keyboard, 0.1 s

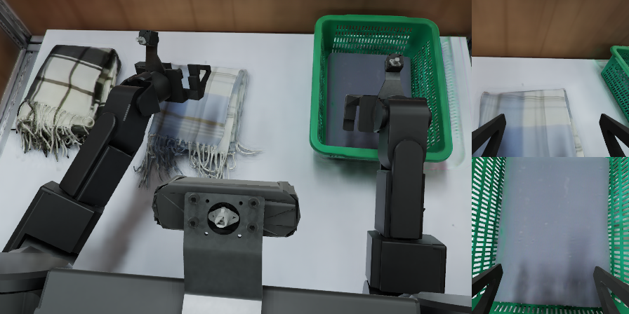R 230 706 404, 4 84 55, 100 1 -9, 99. L -152 662 499, 45 48 75, 89 -31 -34, 99. Camera 809, -7 91 41, 100 7 0

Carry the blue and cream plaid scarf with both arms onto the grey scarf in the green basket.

L> a5 f4 w1 k4 e1
